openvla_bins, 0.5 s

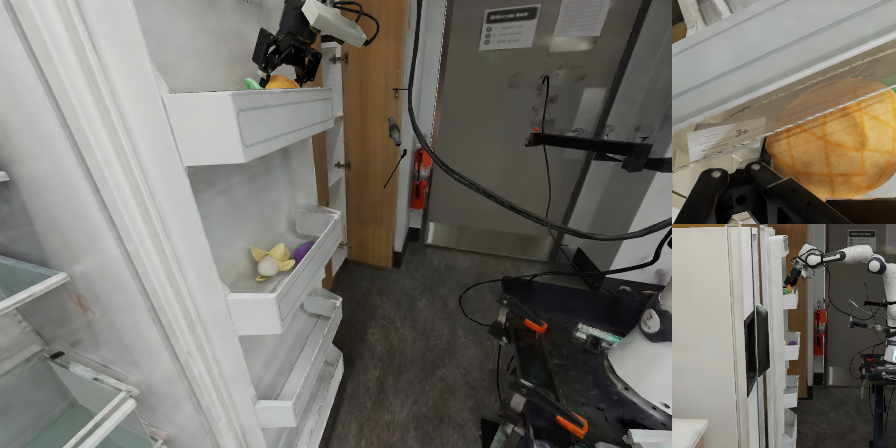R -123 -280 584, -42 72 55, -63 20 -75, 81. Camera 413, -4 -89 -45

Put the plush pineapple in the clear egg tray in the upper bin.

129 128 127 128 128 128 255
